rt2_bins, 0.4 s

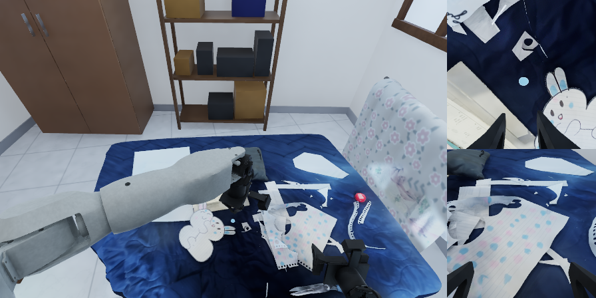R 438 -247 76, 92 1 -39, -1 -100 -3, 89. L 568 22 88, 2 0 -100, -91 42 -2, 28. Base. Camera 157 61 715, 74 0 -67, 0 -100 0

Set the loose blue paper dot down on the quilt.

1 128 128 128 128 128 128 2 128 128 128 128 128 128 170 128 128 128
